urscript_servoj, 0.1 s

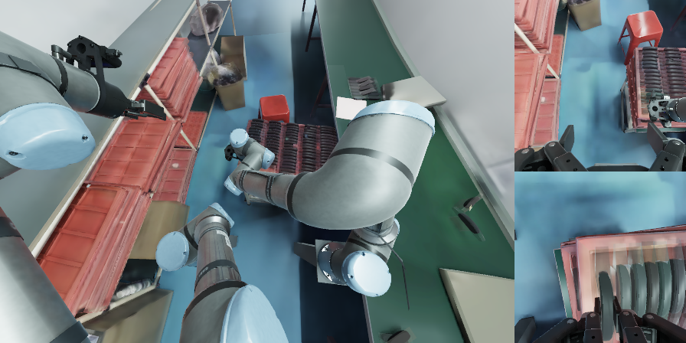R joints -31 -122 -105 -40 84 -26, 452 129 229, 11 -1 -99, 99 -10 11, 17. L joints -45 -54 -109 -85 71 42, 376 372 679, 47 1 -88, 0 -100 -2, 88. Camera 76 4 1009, 39 8 -92, 9 -99 -5
servoj([-0.5480, -2.1367, -1.8328, -0.6940, 1.4718, -0.4575]) # right
rq_move(207) # right
servoj([-0.7788, -0.9458, -1.9092, -1.4873, 1.2417, 0.7263]) # left
rq_move(0) # left

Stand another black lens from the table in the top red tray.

servoj([-0.5515, -2.1791, -1.8395, -0.6442, 1.4686, -0.4624]) # right
rq_move(255) # right
